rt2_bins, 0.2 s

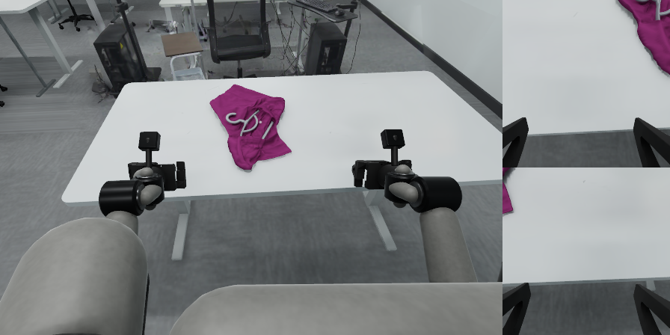R 517 -260 148, 80 0 -61, 0 -100 -1, 89. L 519 298 151, 80 -1 -60, 0 -100 1, 89. Base. Camera 66 61 652, 68 1 -74, 0 -100 -1

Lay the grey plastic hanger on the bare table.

0 128 128 128 128 128 128 3 128 128 128 128 128 128 2 135 130 128
